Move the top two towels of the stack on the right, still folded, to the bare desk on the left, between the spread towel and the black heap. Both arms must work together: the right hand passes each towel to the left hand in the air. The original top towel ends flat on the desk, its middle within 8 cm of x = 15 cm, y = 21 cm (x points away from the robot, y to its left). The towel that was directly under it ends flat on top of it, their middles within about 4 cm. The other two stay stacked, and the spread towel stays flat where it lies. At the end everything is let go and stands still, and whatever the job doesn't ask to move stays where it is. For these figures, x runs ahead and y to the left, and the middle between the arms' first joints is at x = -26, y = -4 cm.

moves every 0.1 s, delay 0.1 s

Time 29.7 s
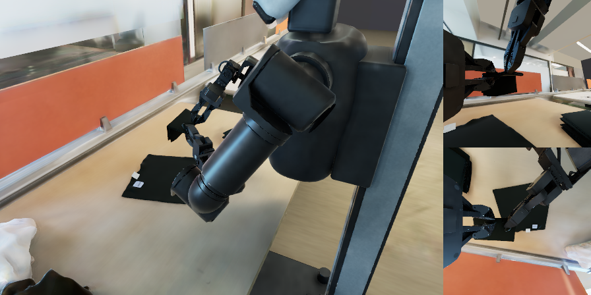C531 R469633522446583513419445520010e583605528 L462634514452482586488598514009e489613384

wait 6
R500499500500500500515
R500498500500500500515
R500495500500500500519
R499493501500500500511
R501483504500500500511
R504475508500501500507
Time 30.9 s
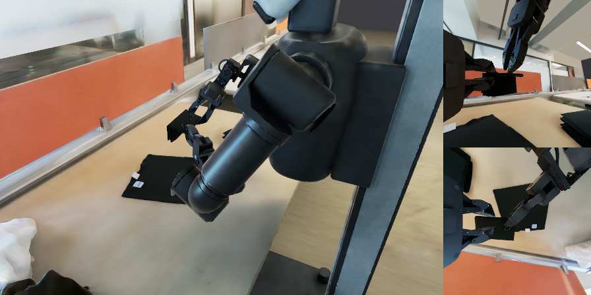C531 R470630521447584512418446520030e583603530 L462634514452482586488598513009e489613384

R511468521501501501506e509478521
R518468530e522469526
R513478524
R504491510
hold
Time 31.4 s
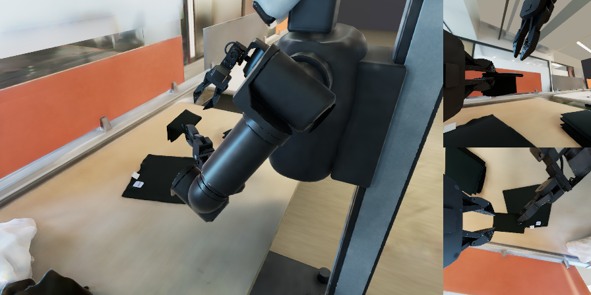C531 R475619530446583513419445520035e586595537 L462634514452482586488598513009e489613384

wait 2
L499500500500500499492e501501500
L498500500501499497492e503502499
L495501499501499495492e506504497
L493502499502499492492e509506495
L489503497502497490492e511507493
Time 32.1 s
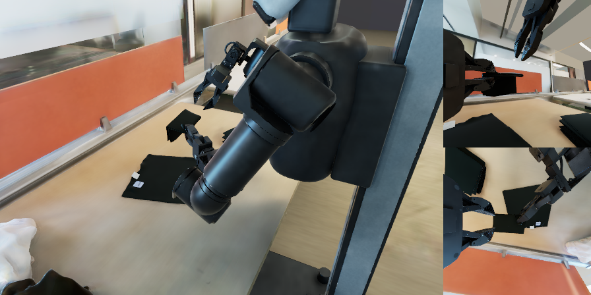C531 R475619530446583513419445520035e586595537 L460634514450484585494599515009e491614382

L485504495502497488492e514508491
L483504492503497486492e516509488
L477505487504496486492e518510486
L473507483504495486492e520510484
L469508477504495486492e522509482
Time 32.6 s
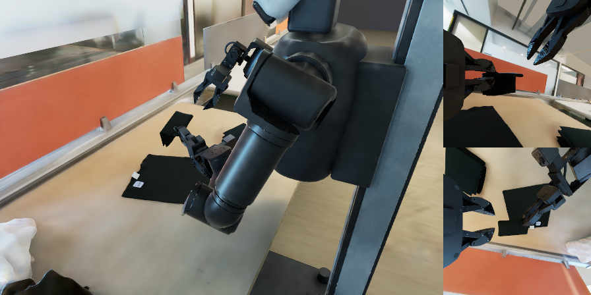C531 R475619530446583513419445520035e586595537 L452636510443491582516596521009e499618376

L466508471504495486492e523508479
L463510463503494487492e524507477
L461511456503494489492e526506476
L461513449502494491492e527505475
L461516440501493492492e527503473
